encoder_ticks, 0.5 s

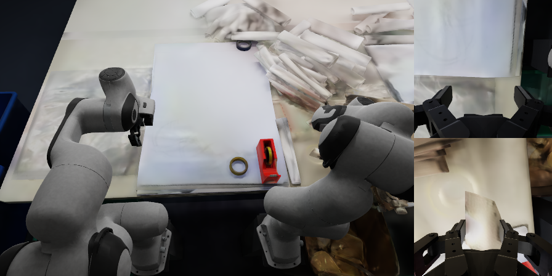R joints -24 -5 -15 -151 -1 139 22, 306 -520 118, -10 9 -99, -96 24 12, 46. L joints 0 -40 -1 -153 0 113 45, 334 278 301, 0 2 -100, -100 2 0, 85. Camera -148 31 1096, 49 -2 -87, -5 -100 -1
1778,1993,1882,326,2036,3628,2296,46,2049,1596,2036,307,2054,3336,2562,85

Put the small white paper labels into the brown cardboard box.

1704,1899,1829,236,1992,3586,2285,6,2049,1596,2036,307,2054,3336,2562,85
